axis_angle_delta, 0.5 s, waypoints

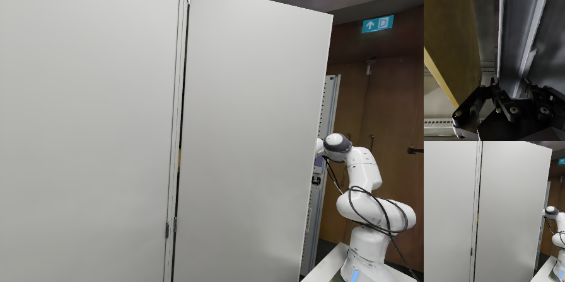R 664 219 302, 72 70 -1, -1 0 -100, 47. Camera -131 963 686, 81 -58 -8, -58 -81 7

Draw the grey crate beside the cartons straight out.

position: -6.4 -2.6 1.0; rotation: 0.33 -0.94 0.04 0.6; gripper: 0.6
